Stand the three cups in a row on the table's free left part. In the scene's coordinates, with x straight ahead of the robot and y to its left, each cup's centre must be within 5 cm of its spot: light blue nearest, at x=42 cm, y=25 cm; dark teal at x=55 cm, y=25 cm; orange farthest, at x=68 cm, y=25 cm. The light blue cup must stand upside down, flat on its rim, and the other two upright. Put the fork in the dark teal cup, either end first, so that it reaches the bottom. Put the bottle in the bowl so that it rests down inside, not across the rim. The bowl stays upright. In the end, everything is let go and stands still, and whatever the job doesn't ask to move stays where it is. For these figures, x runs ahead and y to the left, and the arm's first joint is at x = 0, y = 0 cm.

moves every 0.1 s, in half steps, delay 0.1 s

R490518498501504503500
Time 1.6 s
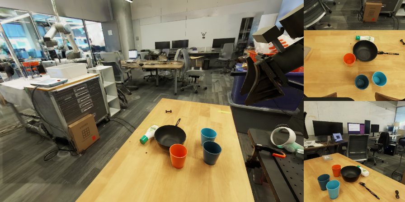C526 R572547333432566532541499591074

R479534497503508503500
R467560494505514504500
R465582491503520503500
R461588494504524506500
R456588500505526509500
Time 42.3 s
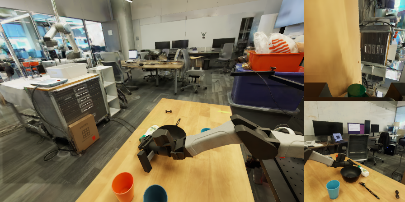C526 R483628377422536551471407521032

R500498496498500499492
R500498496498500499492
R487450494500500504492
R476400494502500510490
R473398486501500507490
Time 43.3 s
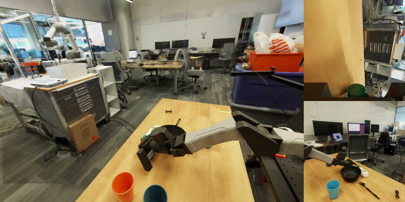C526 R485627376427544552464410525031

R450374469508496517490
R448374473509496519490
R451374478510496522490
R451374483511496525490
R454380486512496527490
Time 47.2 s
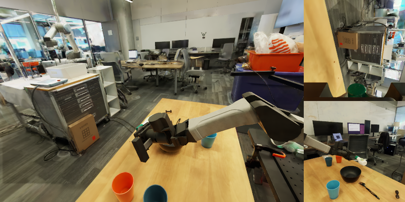C526 R482600370422535552472406521031

R552416501473518521490
R553406504466524529490
R554398506464528532490
R564412504462530531490
R571432503459530528490
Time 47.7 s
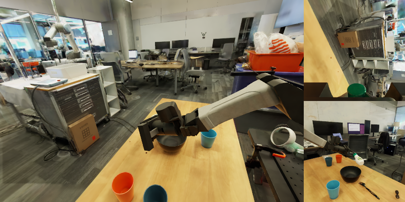C526 R492590368424537554485410541031

R576468501456530525490
R578492501456530525490
R565524502455530522490
R549542504457530523490
R526544505470524519490
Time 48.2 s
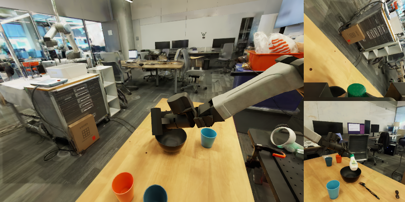C526 R506593367430544556503424564031

R514538504481516513490
R504532506490510509490
R503536508494508504490
R506546507496506500490
R508548506497506497490
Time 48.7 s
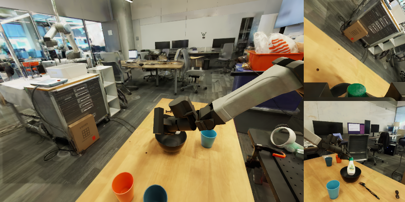C526 R507598367431545556510429570031

R508542506497504497490
R508530508
R506528507
R506530507
R506536507
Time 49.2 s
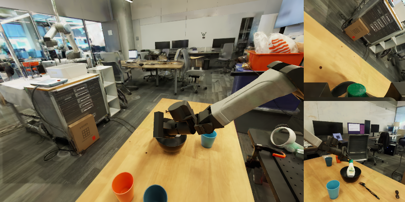C526 R507602367431546556510429570031

R507536505
R508532506
R506524507
R506518507
R506516507
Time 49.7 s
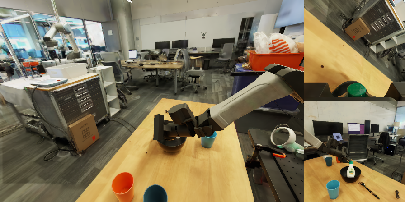C526 R507604367431546556510429570031

R506516507
R506516507
R507512505
R505506504
hold
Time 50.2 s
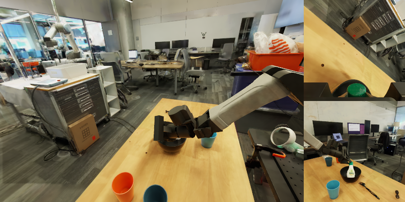C526 R508606368432547557510430571031

hold
hold
hold
R498498499500500500523
R498498499500500500523
R498498499500500500518
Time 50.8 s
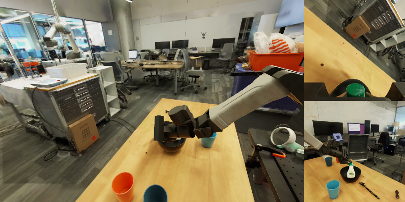C526 R508606368432547557511430570055

hold
hold
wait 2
R501450494502500505500
R505400489503500512500
R520384480503502514500
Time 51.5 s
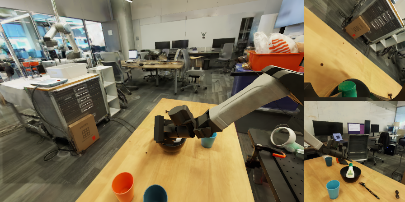C526 R509606368433547557511430570054

R531370474501506518500
R547394473496516524519
R562432468490522528519
R573472464486528531510
R576492466484530532500
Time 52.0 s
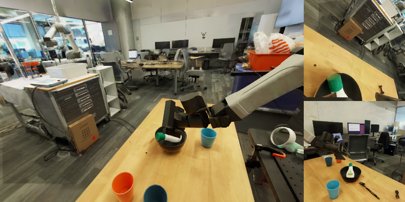C526 R522593363435542564528435571074

R574488471486532537500
R570476476488532543500
R564464478488534547500
R559462480489534550500
R559466480489534550500
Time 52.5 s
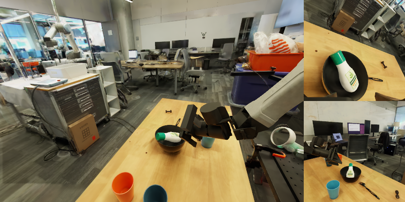C526 R538598359442539572549447569074

R563476480489534550500
R567482481488534547500
R566484483488534547500
R564484484488534547500
R563484486489534550500
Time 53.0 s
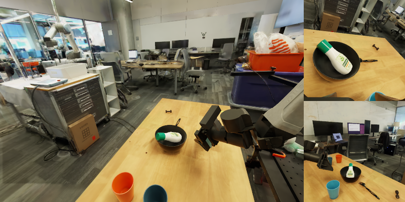C526 R555602356452535581573464559074

R565490487490534548500
R561494490489532545500
R538486493493524536500
R531482498495520535500
R527480503495520535500
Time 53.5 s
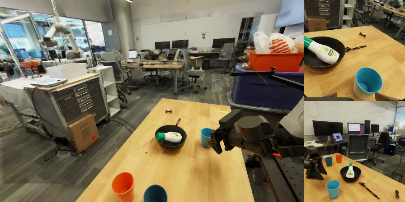C526 R568605354461533586587482546074

R533486506495518531500
R524486504495516526500
R515486511497514523500
R508488512498510519500
R507492514500508515500
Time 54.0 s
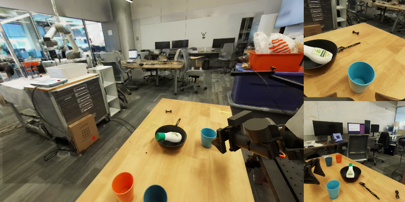C526 R573607354466532588592493538074

R508498512500508511500
R510506511497506507500
R510510511496506505500
R511510509496506505500
R507508505
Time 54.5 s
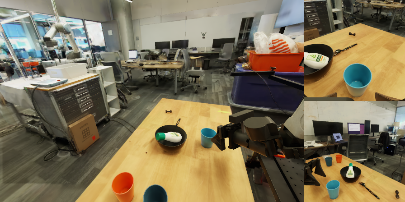C526 R574607357469532590594498534074

R502504501
hold
hold
hold
R490512513501500503500
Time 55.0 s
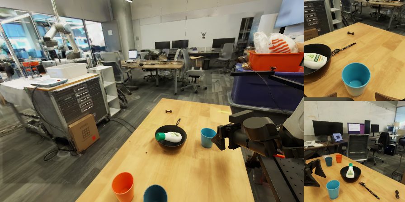C526 R575608357469532590594499533074

R481524524502500505500
R476542535
R470544539502496505500
R466538542503494508500
R464532541505494509500
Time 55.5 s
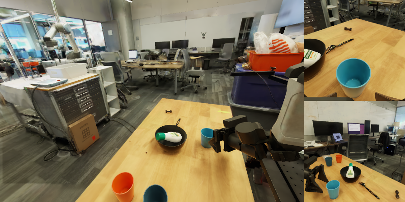C526 R574619362472533590595498531074

R467518531506494507500
R468512528504494506500
R472506525505494504500
R476508524503494503500
R482510521502494501500
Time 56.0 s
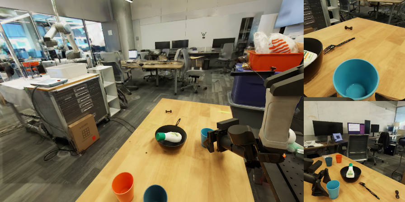C526 R571624368470531590595501531074

R485510515502494501500
R485510513
R489510510501494498500
R493510510
R493508510
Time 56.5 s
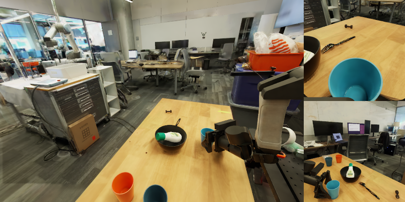C526 R571627370470532590595501532074

R490504507
R489502504
R488496503
R488496503
R489496504
R490496502
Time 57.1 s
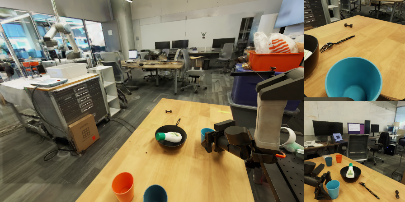C526 R571628371469532590595500532074

R492498503
R496500500
hold
hold
hold
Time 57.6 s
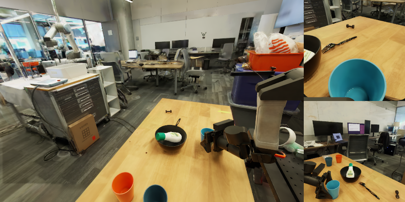C526 R570628371468532589594500534074

hold
R500500500500502500494
R500500500500502500494
R500500500500502500488
R502500501499502497488
R503500499499500497488
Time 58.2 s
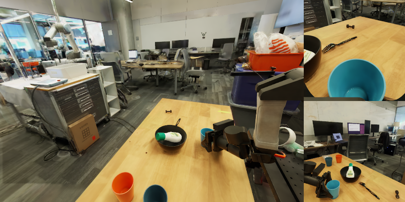C526 R569627371468531589594500534062

R503502499499502497488
R503502499499502497488
R503502499499500497504
hold
R496468500497500501500
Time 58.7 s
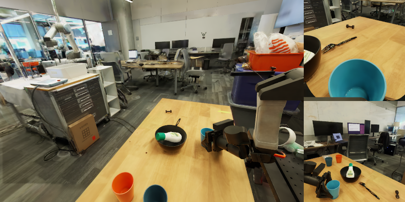C526 R569627371468531590594500533061

R488434501494502504500
R481426487478502501500
R475430472465504500500
R479462454452504494500
R482496437442504488500
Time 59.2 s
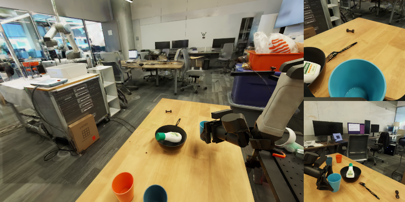C526 R565613372471540587595505530061

R489522421434502482500
R495528413433502479500
R497528411433504479500
R499526412435504480500
R497526411436506481500
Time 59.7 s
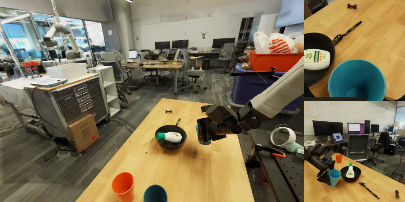C526 R561614361479570568597505525061

R500534410436506481500
R499538408435506480500
R501540404431506478500
R499530403432506481500
R492520405433508484500
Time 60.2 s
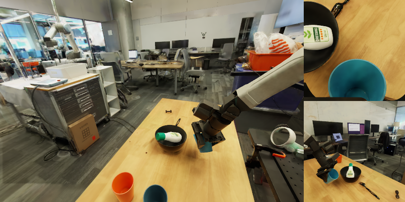C526 R557617349489591540598503520061

R489516406435508484500
R487516409435508484500
R495516426450506489500
R497518431454506491500
R498516440458506490500
